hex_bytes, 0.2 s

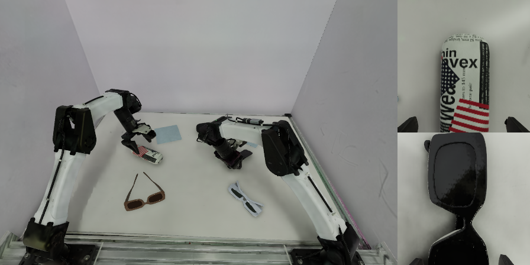R 162 660 558, 44 88 18, 61 -15 -77, 64. L -245 617 617, 38 90 -20, -44 -1 -90, 80. Camera 679, 1 66 76, 100 -1 0

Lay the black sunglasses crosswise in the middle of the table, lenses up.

80380180A8008008005557FE7FE7BD80080080027A
